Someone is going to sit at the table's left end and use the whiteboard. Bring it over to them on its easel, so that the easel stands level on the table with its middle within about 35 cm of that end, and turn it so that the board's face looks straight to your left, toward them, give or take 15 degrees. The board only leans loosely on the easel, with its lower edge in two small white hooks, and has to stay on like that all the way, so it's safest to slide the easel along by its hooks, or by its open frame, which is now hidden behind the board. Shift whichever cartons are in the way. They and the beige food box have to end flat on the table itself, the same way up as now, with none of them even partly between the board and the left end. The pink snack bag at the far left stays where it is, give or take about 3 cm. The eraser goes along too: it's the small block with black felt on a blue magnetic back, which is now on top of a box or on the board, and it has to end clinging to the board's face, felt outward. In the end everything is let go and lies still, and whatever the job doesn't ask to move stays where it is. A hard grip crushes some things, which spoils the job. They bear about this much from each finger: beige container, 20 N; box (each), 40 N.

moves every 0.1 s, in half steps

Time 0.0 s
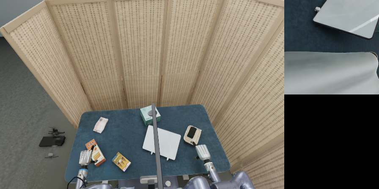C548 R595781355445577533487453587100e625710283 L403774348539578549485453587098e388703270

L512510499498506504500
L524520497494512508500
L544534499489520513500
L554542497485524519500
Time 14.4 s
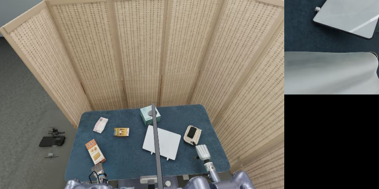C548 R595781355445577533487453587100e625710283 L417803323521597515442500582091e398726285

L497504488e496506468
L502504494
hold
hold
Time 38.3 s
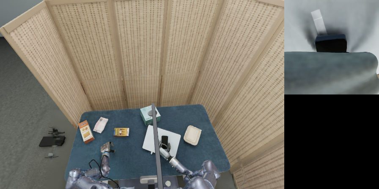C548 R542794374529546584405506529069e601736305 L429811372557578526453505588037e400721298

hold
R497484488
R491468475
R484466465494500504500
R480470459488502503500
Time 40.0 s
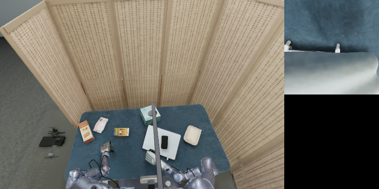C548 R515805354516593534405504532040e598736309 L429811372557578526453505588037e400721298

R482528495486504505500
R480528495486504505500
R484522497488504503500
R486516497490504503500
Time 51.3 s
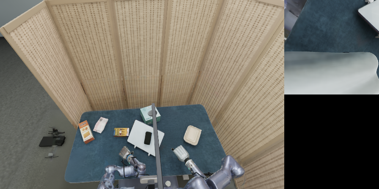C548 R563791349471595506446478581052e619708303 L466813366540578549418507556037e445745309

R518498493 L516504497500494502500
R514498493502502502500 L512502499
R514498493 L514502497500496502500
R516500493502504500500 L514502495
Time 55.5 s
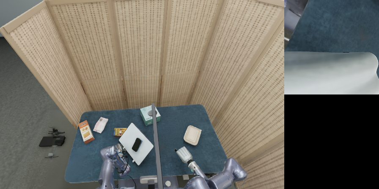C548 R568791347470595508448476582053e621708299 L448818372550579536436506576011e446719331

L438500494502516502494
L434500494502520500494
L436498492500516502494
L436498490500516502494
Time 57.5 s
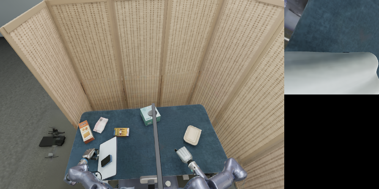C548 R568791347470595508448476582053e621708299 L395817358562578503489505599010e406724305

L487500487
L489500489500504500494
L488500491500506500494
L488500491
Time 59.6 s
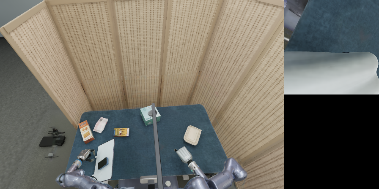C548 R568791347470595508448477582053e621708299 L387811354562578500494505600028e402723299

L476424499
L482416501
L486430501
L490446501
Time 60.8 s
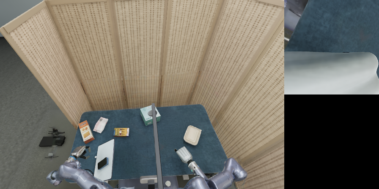C548 R568791347470595508448477582053e621708299 L383794354562579500494505600028e399709306

hold
hold
hold
hold
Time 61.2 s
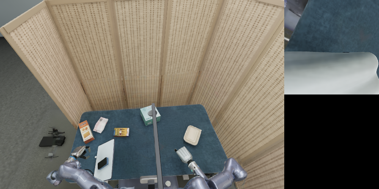C548 R568791347470595508448477582053e621708299 L383794354562579500494505600028e399709306

hold
hold
hold
hold
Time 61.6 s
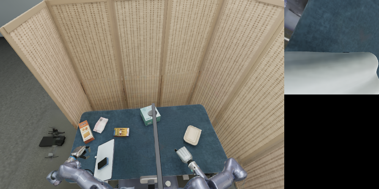C548 R568791347470595508448477582053e621708299 L383794354562579500494505600028e399709306

done
